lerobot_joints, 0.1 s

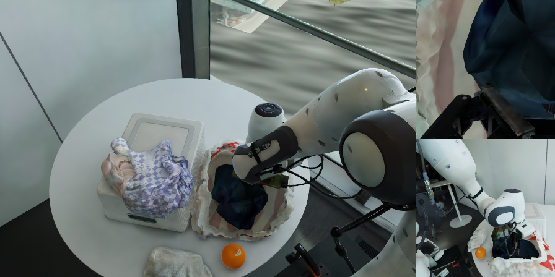R joints -21 11 11 -143 -3 154 40, 463 -76 92, -1 1 -100, 74 67 0, 56. Camera 60 336 969, 56 -33 -76, -51 -86 0
{"j1.pos": -21.3, "j2.pos": 10.5, "j3.pos": 11.0, "j4.pos": -143.3, "j5.pos": -3.4, "j6.pos": 153.6, "j7.pos": 39.8, "grip.pos": 64}

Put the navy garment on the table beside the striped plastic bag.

{"j1.pos": -20.8, "j2.pos": 10.8, "j3.pos": 10.6, "j4.pos": -143.8, "j5.pos": -4.7, "j6.pos": 155.3, "j7.pos": 41.0, "grip.pos": 94}
